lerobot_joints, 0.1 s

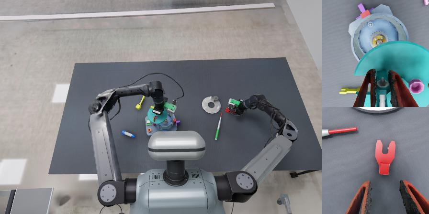R joints 21 122 -105 5 -60 -48, 481 -465 40, 12 22 -97, 88 -48 0, 28. L joints -47 163 -78 -9 85 30, 414 46 240, -7 -10 -99, -91 42 3, 14. Camera 23 44 1189, 40 1 -92, -3 -100 -2
{"right_j1.pos": 21.3, "right_j2.pos": 122.2, "right_j3.pos": -104.8, "right_j4.pos": 5.5, "right_j5.pos": -59.9, "right_j6.pos": -48.1, "right_grip.pos": 30, "left_j1.pos": -47.1, "left_j2.pos": 162.9, "left_j3.pos": -78.4, "left_j4.pos": -8.9, "left_j5.pos": 85.0, "left_j6.pos": 29.7, "left_grip.pos": 15}

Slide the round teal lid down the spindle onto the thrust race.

{"right_j1.pos": 21.3, "right_j2.pos": 122.3, "right_j3.pos": -104.4, "right_j4.pos": 5.6, "right_j5.pos": -59.7, "right_j6.pos": -48.0, "right_grip.pos": 30, "left_j1.pos": -45.7, "left_j2.pos": 167.6, "left_j3.pos": -81.3, "left_j4.pos": -8.2, "left_j5.pos": 84.5, "left_j6.pos": 37.5, "left_grip.pos": 0}
